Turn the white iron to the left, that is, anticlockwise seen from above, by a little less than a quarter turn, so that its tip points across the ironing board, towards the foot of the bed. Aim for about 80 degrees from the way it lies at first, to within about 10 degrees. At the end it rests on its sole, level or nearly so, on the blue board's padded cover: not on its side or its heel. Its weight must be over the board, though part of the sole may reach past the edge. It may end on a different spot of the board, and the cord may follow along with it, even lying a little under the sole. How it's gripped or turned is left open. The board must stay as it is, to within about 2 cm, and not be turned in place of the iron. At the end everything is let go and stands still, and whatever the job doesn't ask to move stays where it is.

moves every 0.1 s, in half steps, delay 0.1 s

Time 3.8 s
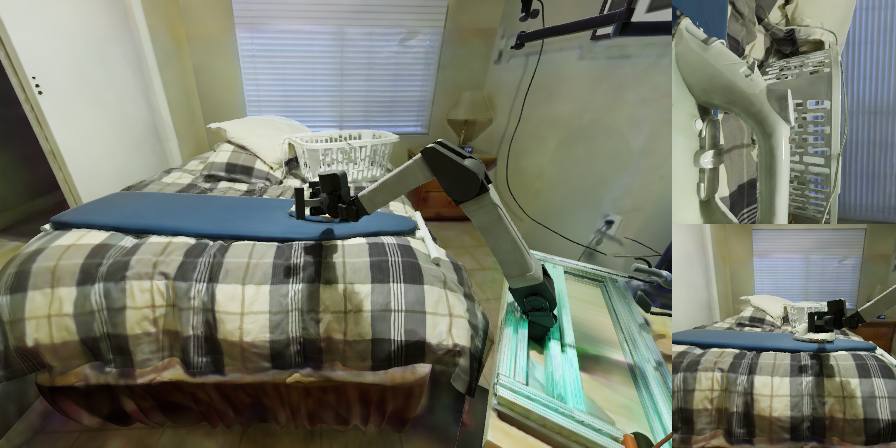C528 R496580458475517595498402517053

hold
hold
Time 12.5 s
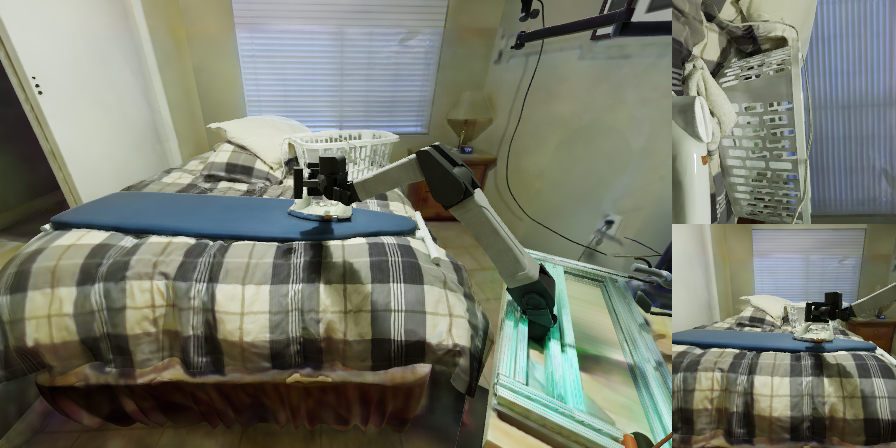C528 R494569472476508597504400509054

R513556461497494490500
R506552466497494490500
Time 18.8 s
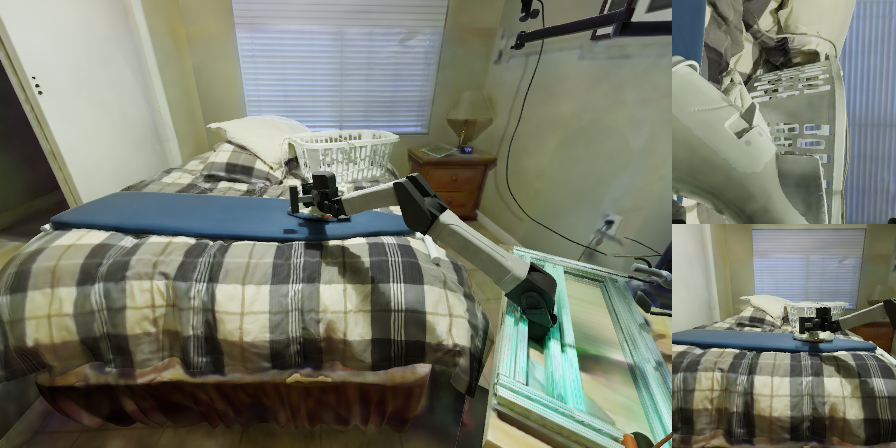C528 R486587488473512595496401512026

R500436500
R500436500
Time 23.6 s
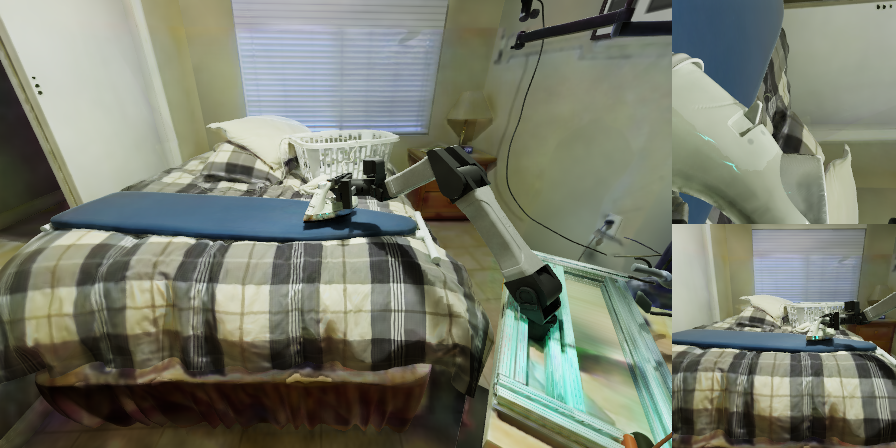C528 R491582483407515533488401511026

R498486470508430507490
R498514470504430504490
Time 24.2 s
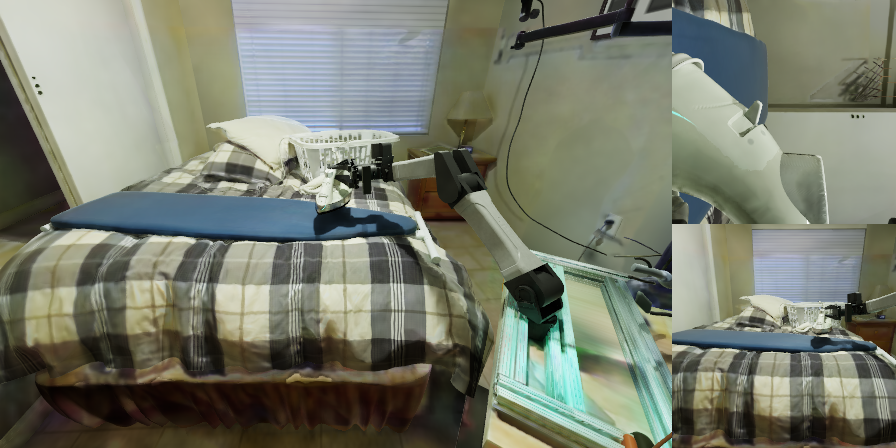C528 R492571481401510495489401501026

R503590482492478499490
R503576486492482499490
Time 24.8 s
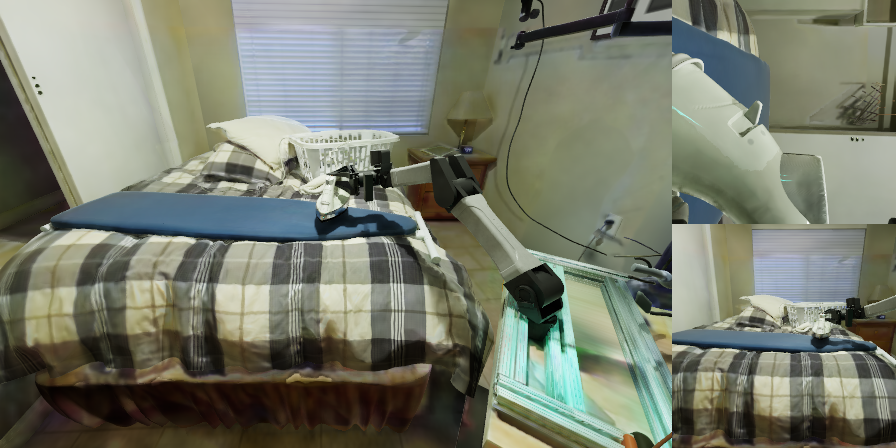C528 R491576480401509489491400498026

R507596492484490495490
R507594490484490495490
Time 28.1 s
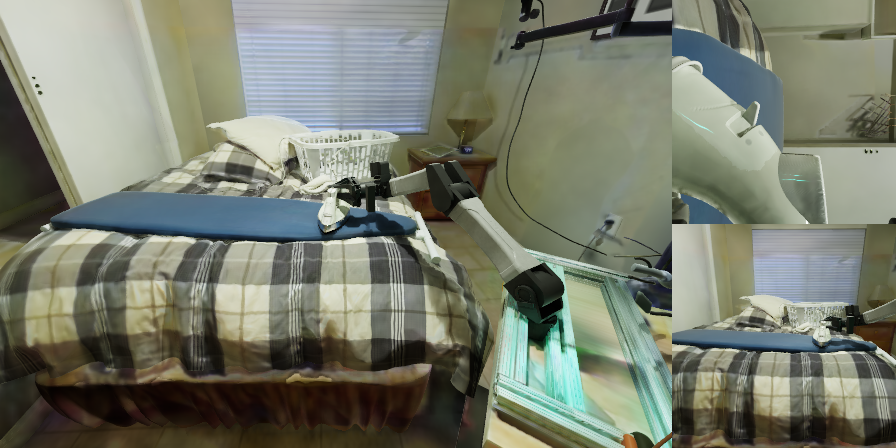C528 R492586478402510483490401501026

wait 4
R500500500498500500526
R498498500498500500526
R498496500498500500524
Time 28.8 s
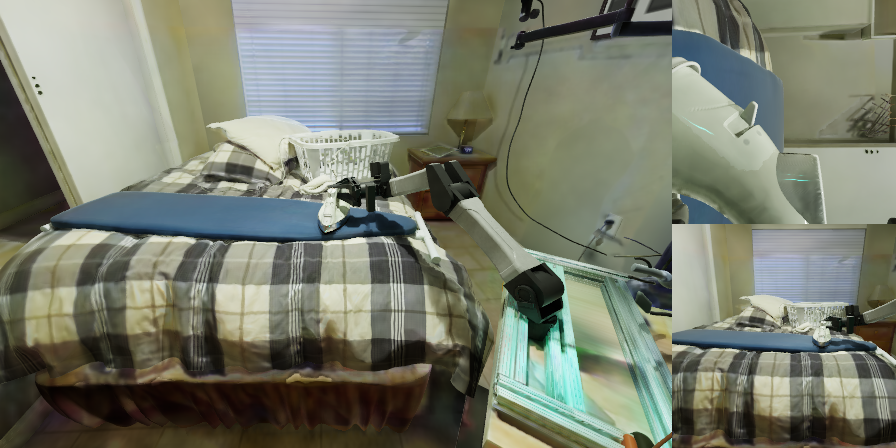C528 R493588478402511483488401507047

R498484502508498505500
R498480500514498505500
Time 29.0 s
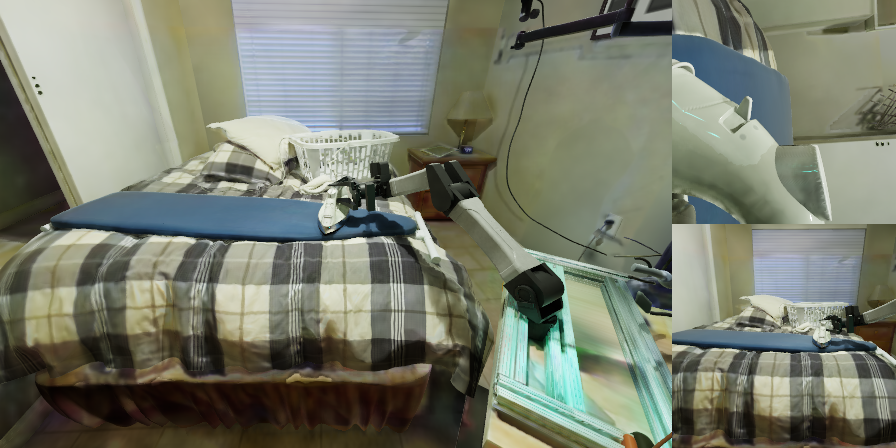C528 R493588478402511483487401510051

R498478500516498505500
R520474501518500505500
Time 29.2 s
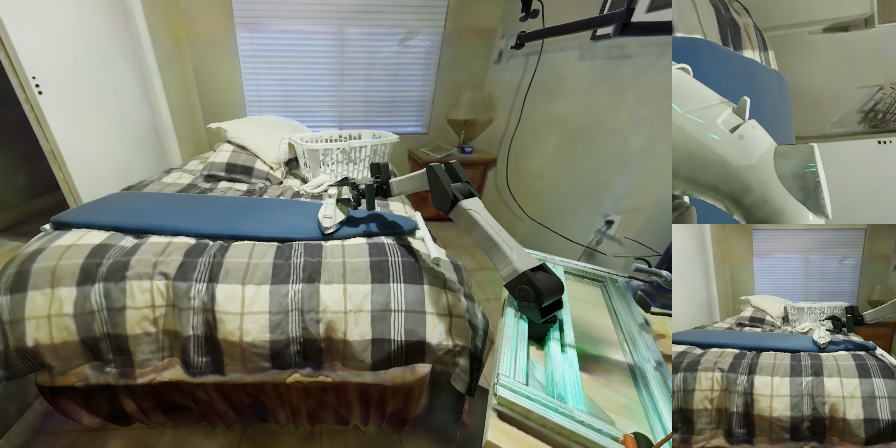C528 R493588478402511483487401510051

R542470503518502505500
R568462507520508507500
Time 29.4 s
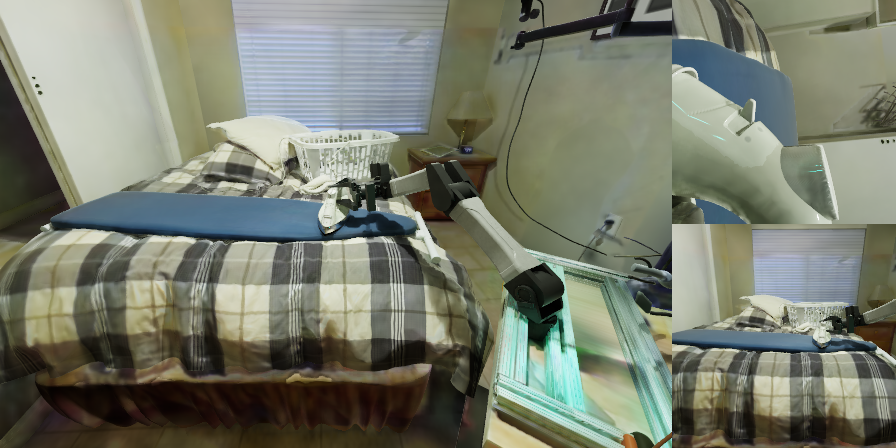C528 R493589478402512484486402512051

R587458512522514508500
R585458514520516505500
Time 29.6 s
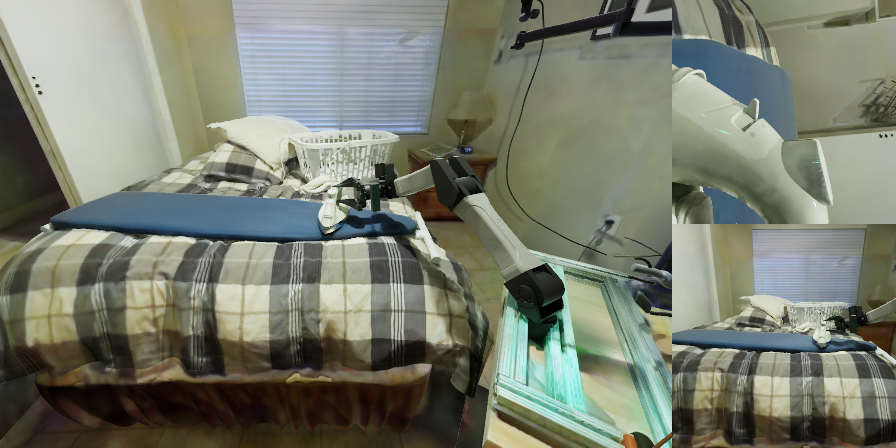C528 R501589478401511488487401511051

R579446512518522505500
R571432511522524506500
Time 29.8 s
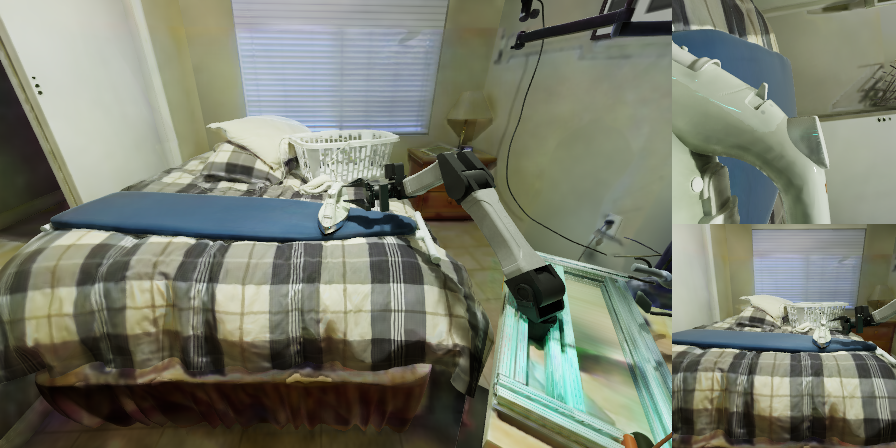C528 R507589479401512492487402513051

R566428509522524504500
R551432512522520504500
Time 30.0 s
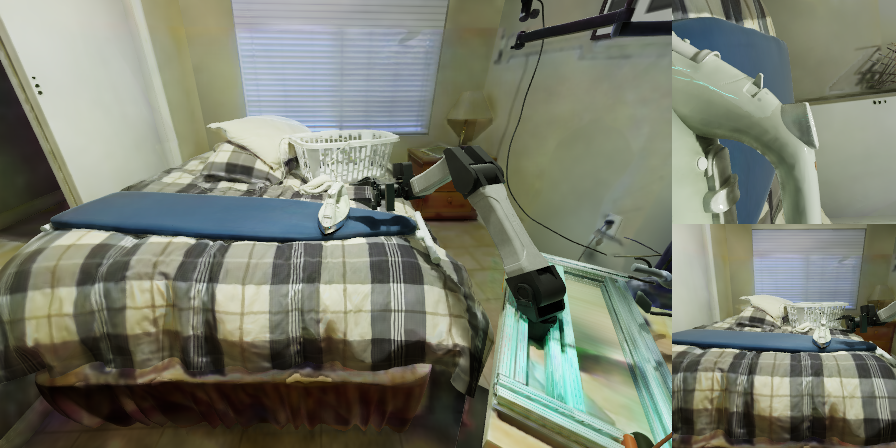C528 R513587479401512499488402514051

R561418514522530504500
R573406513520538501500
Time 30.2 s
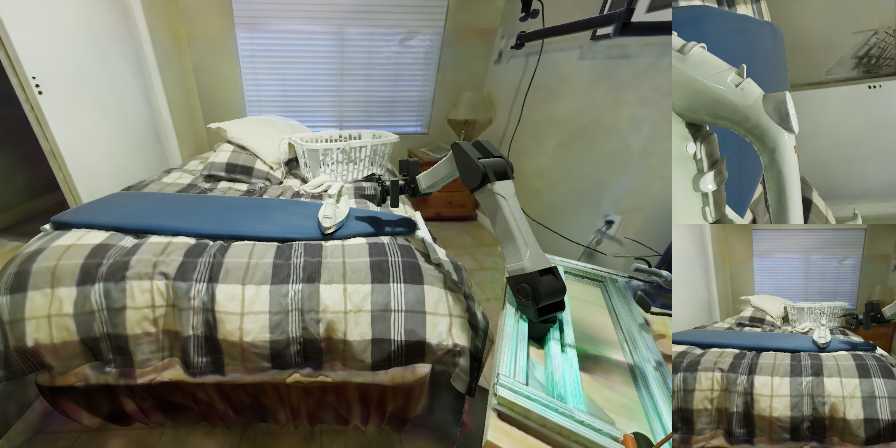C528 R517583479401512505489402514051

R555418512520530501500
R531428516524518502500
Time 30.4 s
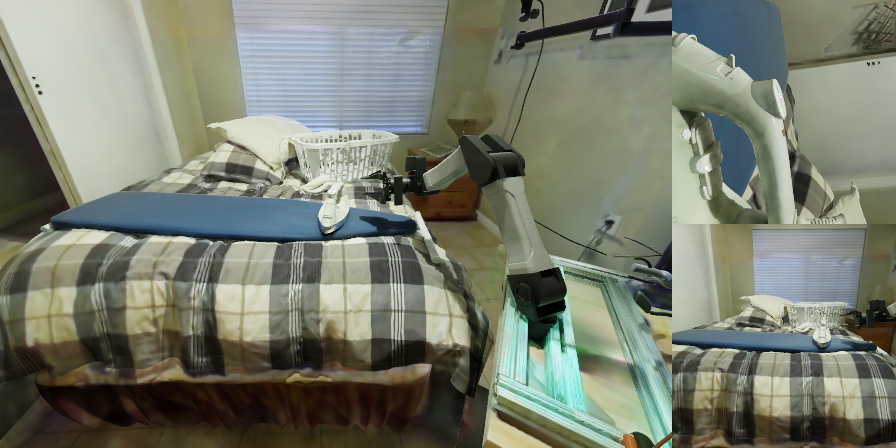C528 R523579479402513514489402516051

R511454515522508502500
R501478508518504501500
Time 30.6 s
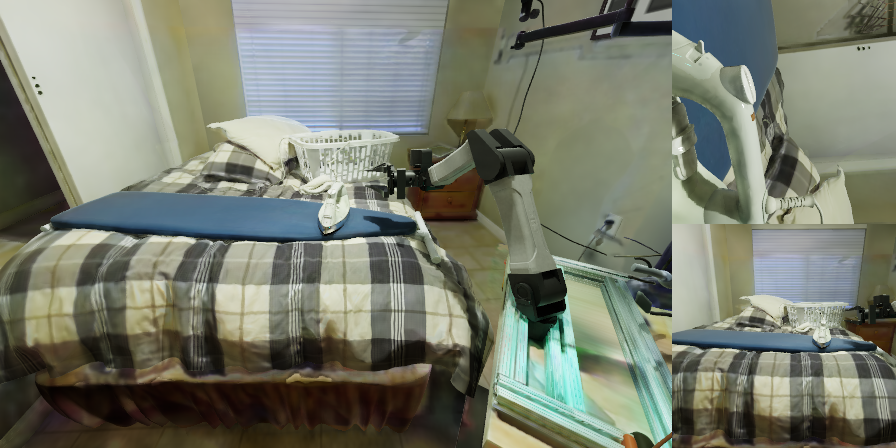C528 R525574480402512519491401514051

R500480506518502501500
R500480504518500501500
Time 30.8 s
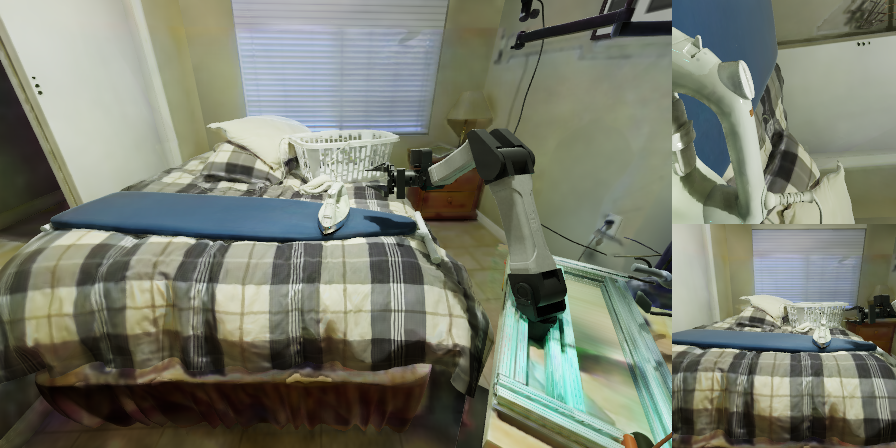C528 R525574480403512520491401514051

R500484502516498499500
R498486500512498499500
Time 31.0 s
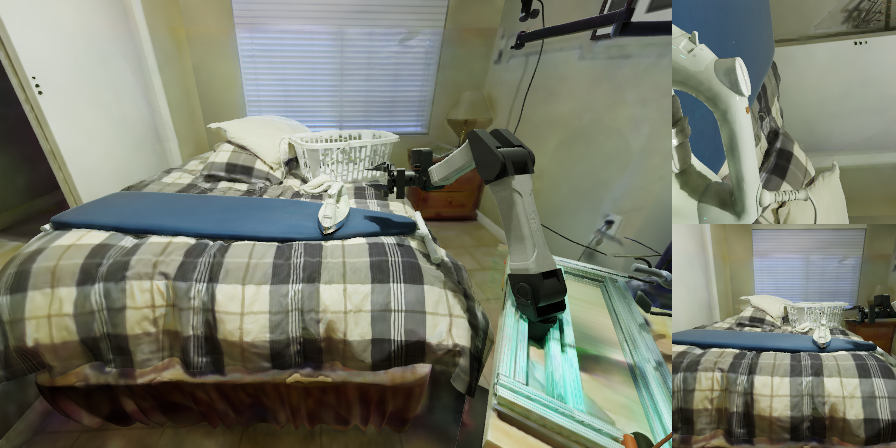C528 R525574480403511521491401512051

R498488500510498501500
R500490500508500501500
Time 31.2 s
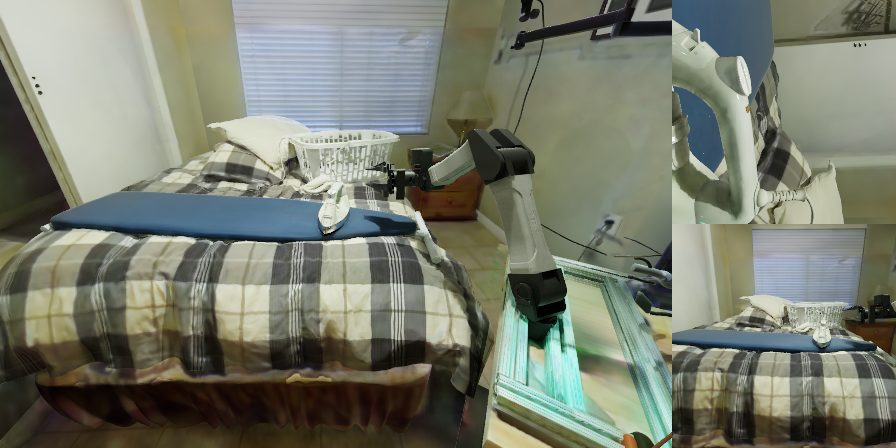C528 R525573480403511521491401509051

R500492500
hold
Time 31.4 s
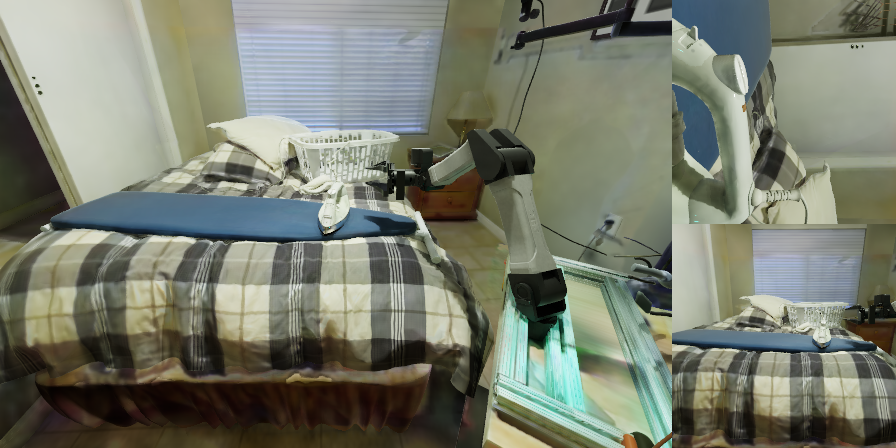C528 R525572481403510521491401507051

hold
hold
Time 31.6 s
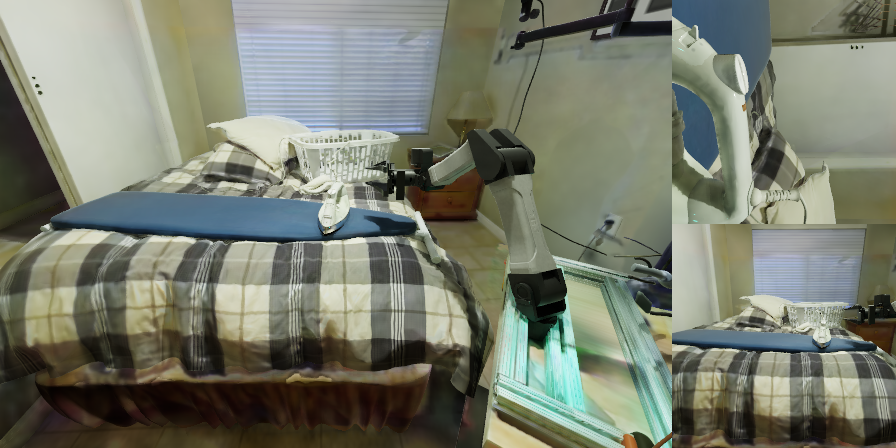C528 R525572481403510521491401506051

hold
hold
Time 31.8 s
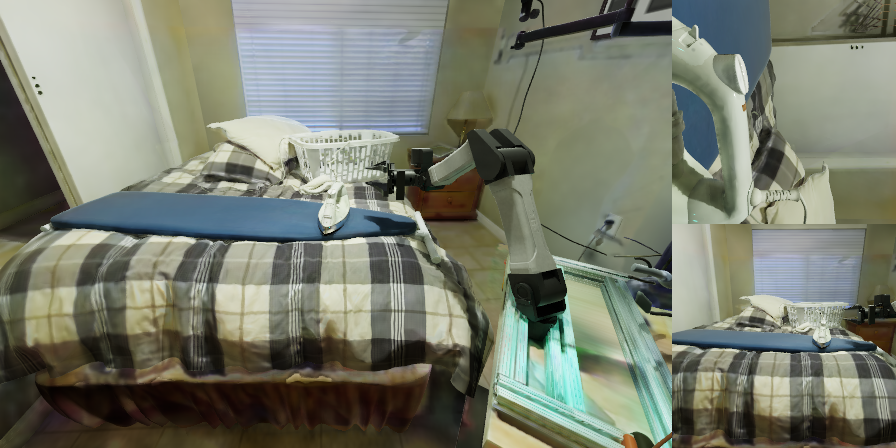C528 R525572481403510521491401506051

hold
hold
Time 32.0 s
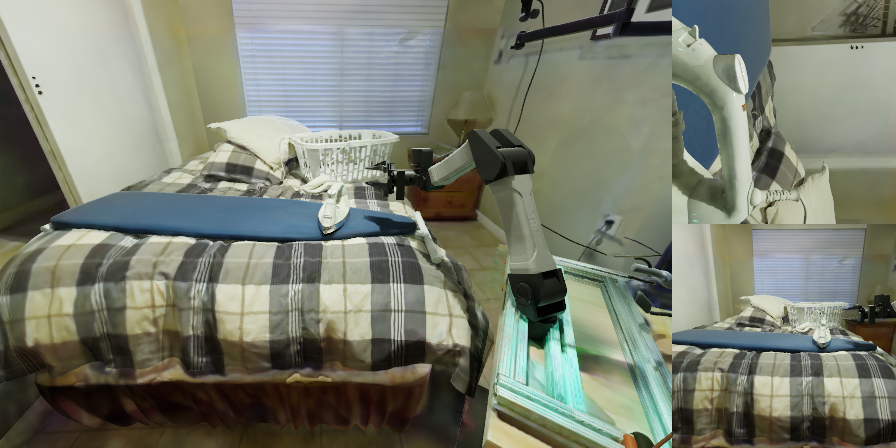C528 R525572481403510521491401506051

hold
hold
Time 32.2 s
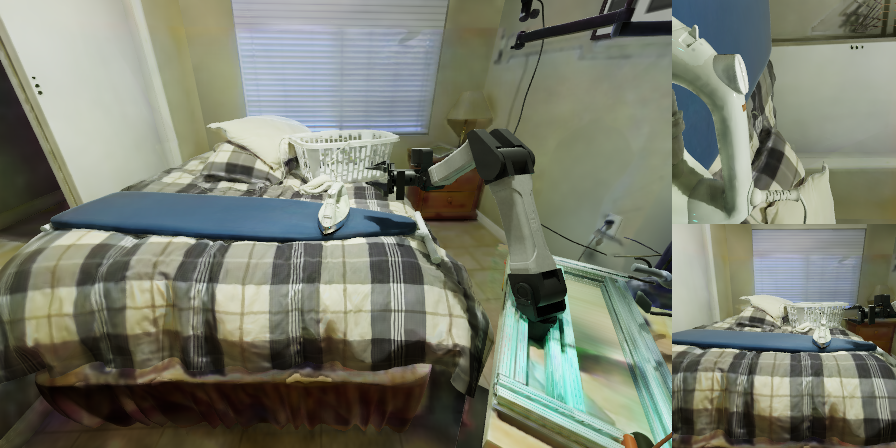C528 R525572481403510521491401506051

hold
hold
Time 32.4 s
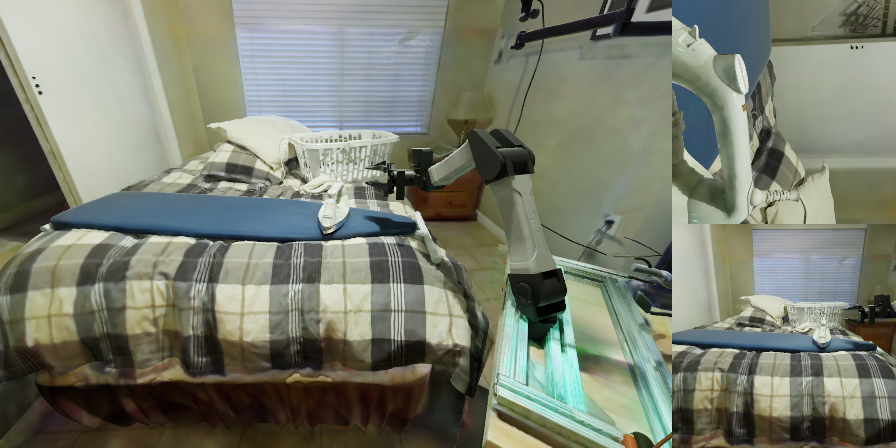C528 R525572481403510521491401506051

hold
hold
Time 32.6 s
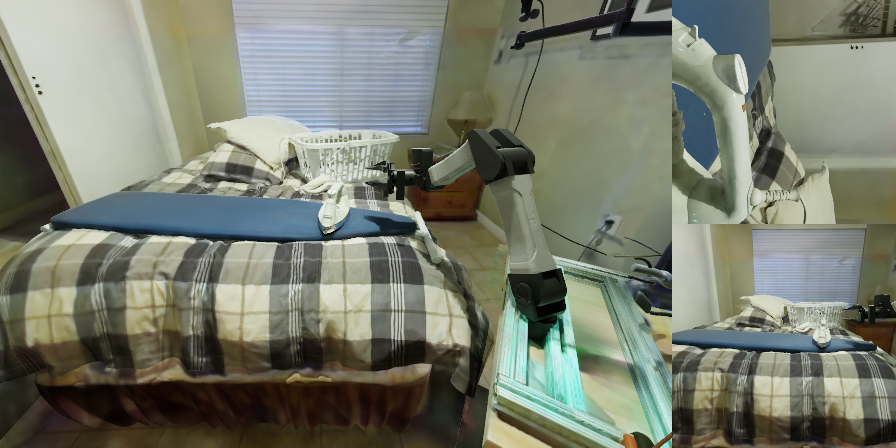C528 R525572481403510521491401506051

done
